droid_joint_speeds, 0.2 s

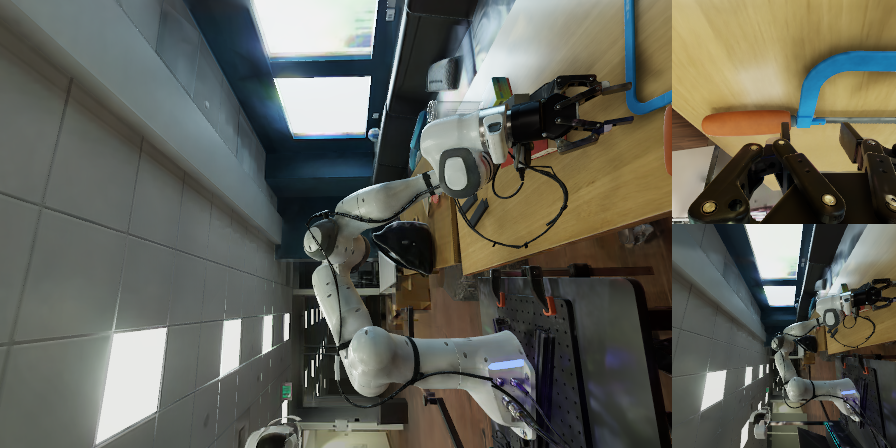R joints 31 66 -47 -122 31 167 69, 481 -311 57, -9 -56 -82, 99 -14 -1, 52. Camera 193 -828 516, 18 98 4, 0 4 -100

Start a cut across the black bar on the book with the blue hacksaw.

[-0.07, 0.12, 0.08, 0.09, 0.01, 0.06, 0.05, 0.41]
